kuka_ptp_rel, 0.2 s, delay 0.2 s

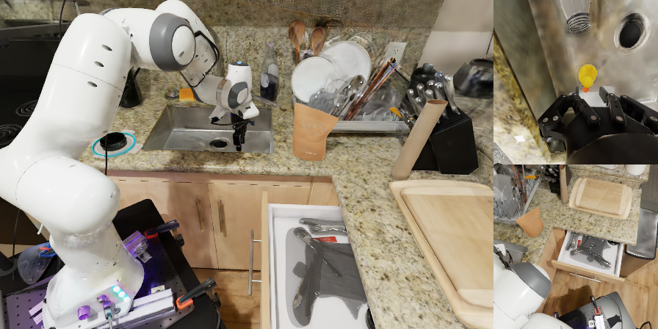R joints 28 43 0 -97 0 140 75, 596 311 105, -1 0 -100, 75 66 -1, 53. Camera 83 -461 764, 45 63 -64, 82 -58 0

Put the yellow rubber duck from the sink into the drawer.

PTP_REL {A1 0.03, A2 1.71, A3 -0.01, A4 0.57, A5 0.02, A6 1.12, A7 -0.01}
